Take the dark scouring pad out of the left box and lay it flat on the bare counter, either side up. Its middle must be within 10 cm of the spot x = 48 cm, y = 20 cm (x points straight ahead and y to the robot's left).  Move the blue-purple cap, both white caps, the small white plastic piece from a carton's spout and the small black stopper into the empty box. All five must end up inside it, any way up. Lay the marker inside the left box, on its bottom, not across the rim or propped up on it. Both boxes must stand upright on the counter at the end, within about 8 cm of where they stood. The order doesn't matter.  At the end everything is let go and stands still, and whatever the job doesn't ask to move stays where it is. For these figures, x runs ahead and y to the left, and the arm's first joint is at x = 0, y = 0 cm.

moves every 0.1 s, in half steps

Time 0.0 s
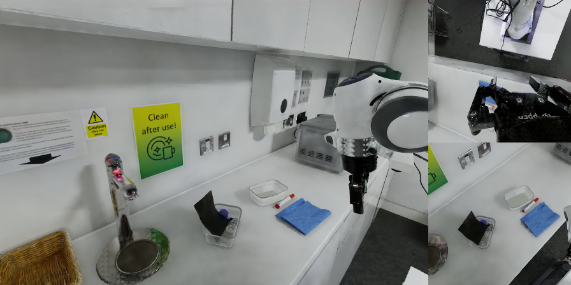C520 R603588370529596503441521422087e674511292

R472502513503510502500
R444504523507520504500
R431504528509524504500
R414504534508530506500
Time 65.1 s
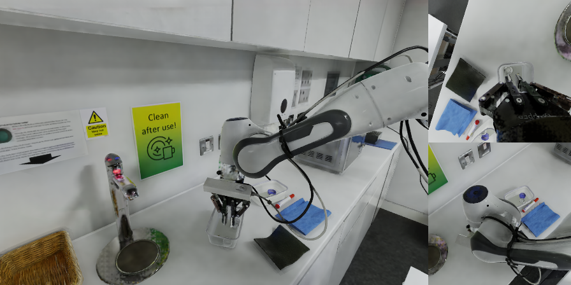C520 R514621388496600492406499534018e618517344

R479506503500506500500
R479506503500506500500
R480506501498506499500
R482506502
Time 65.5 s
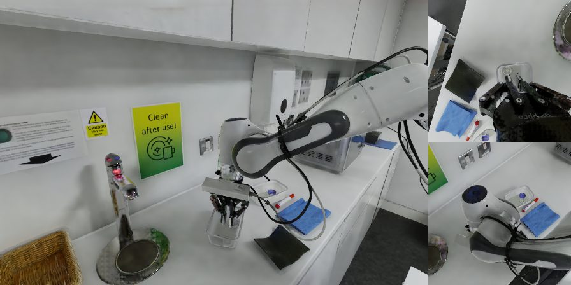C520 R513621388496600492407499535018e617518344

R487504501
R493502503
hold
R504496501
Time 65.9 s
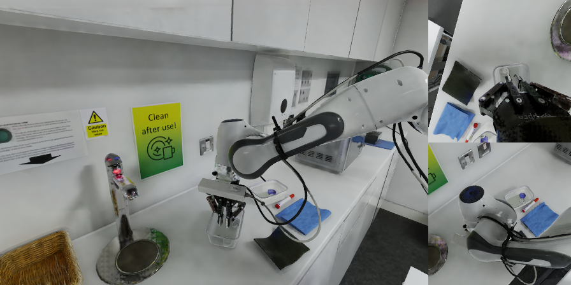C520 R510622389496600491407499537018e616519345

R507496500
R507496500
R507498500
R506498499
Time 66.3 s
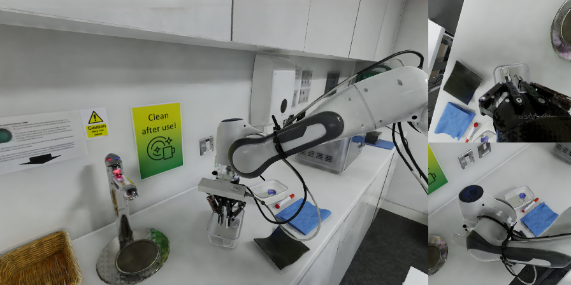C520 R511622389496600491407500537018e616519345

R504498501
R504498501
R504498501
R504498501
R504498501
R504498501
R504498501
R504500501
R504500501
R504502501
R504502501
R501516498512500496500
R501528496522500493500
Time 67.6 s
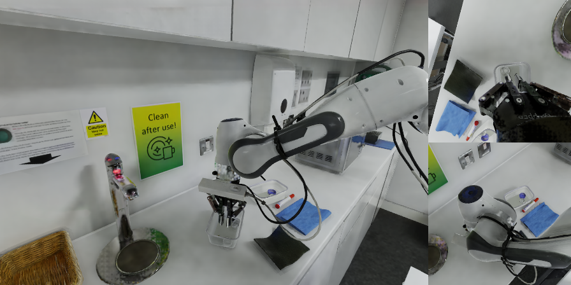C520 R511622389497600492407500537018e616519345

R496540492519500493500
R491546492511500498500
R491550499
R490552508
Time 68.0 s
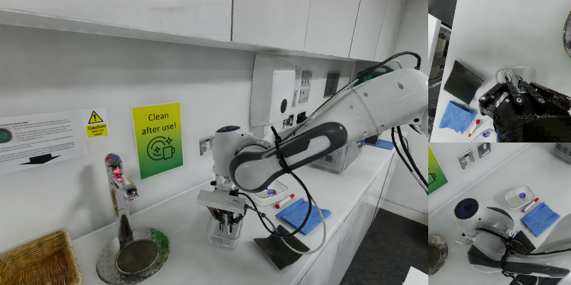C520 R512627387502600499407502536018e614520343

R489544509
R487542508
R485538504
R485536504
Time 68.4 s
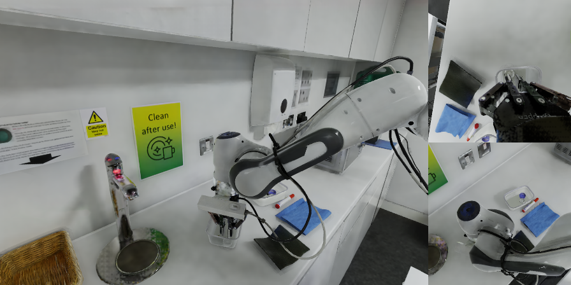C520 R513632388502600499407502536018e613521344

R485534504
R485532504
R483532503
R483532503
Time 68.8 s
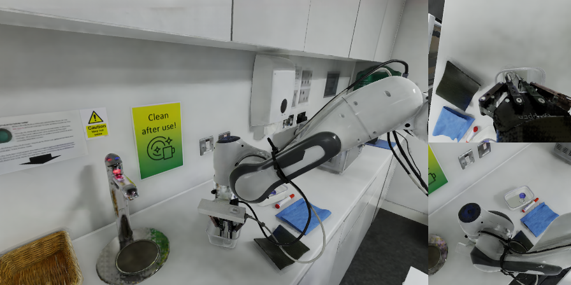C520 R513635388502600499407502536018e612522345

R483528503
R485524504
R485518504
R485514504
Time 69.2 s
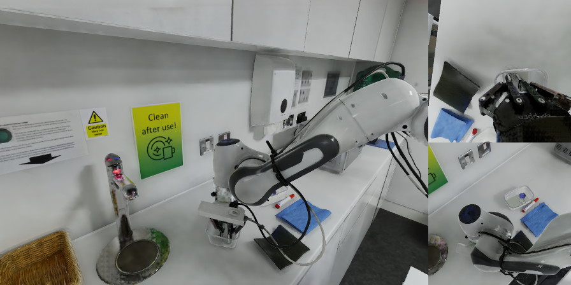C520 R513636388502600499407502536018e611522345

R486514503
R486514503
R489512502
R492510502501502503482
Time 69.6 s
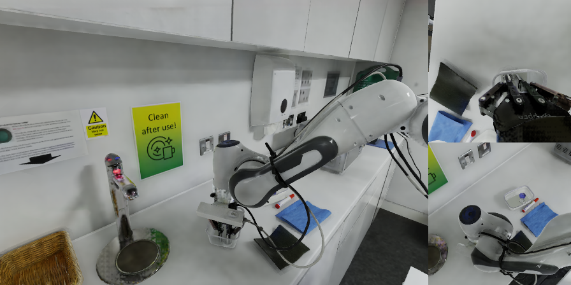C520 R511638388500600500407500536017e611523346

R494504501502500501482
R497500501500500500485
R498498499500500500494
R498498499500500500494
R498498499500500500494
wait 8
R499460502
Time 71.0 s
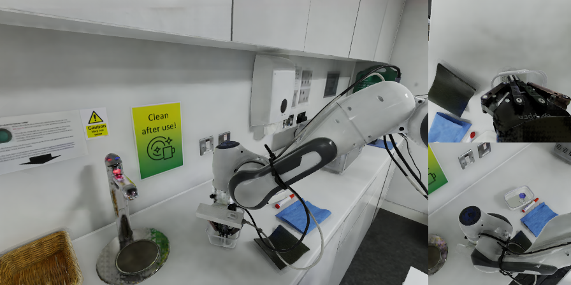C520 R511638388500600500407500536006e611523346

R499424502
R511390509500504500494
R523368516498508499494
R543396536497518498494
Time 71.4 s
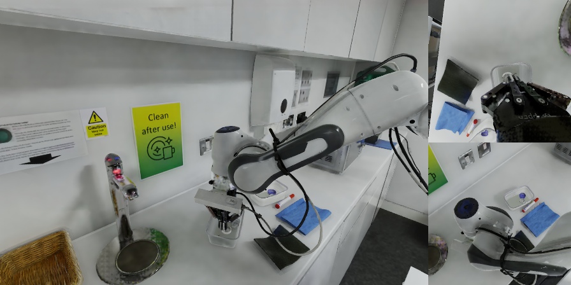C520 R510625391499600503408498538006e614520344

R557434555494528498494
R565470565493532500494
R565492568491536499494
R567500565490536501494
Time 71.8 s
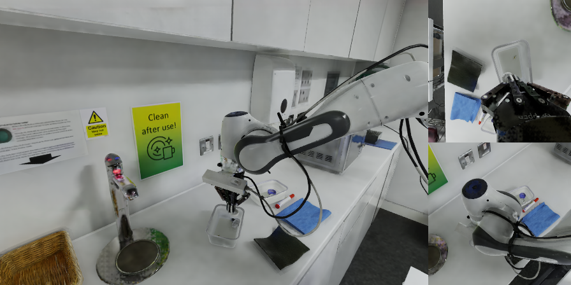C520 R518618403500600504415498552006e618518344

R565498558490536501494
R566496556492536502494
R566494556492536502494
R565494554492534502494
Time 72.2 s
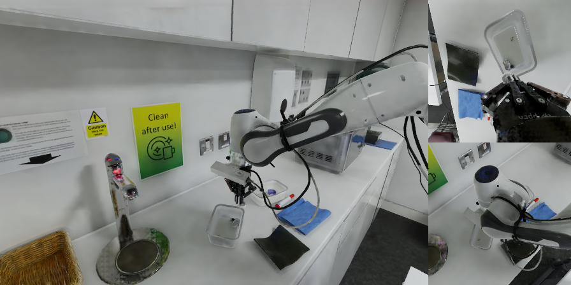C520 R526618415501600504425498566006e620518346

R565492554492536502494
R566492556491536503494
R562490554491536503494
R563490557491536503494
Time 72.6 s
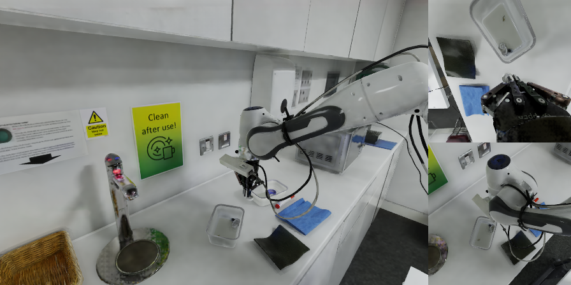C520 R534618425501600504436498577006e621518348

R559490559492536504494
R555490558492534504494
R554492560491524503494
R551494563491514503494
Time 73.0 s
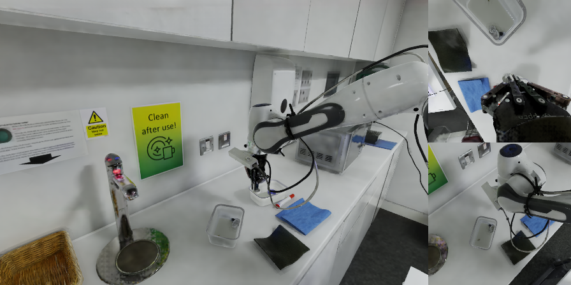C520 R544617435501600504449497586006e623517350

R549498564491508503494
R542522562491502503494
R537546559491498503494
R526552544491498503494
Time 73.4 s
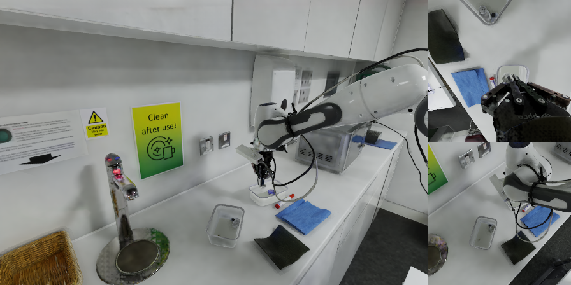C520 R552617445502600504453498588006e624519354

R510564528491496506494
R494566516493496507494
R488564507494496508494
R489556502496496507494
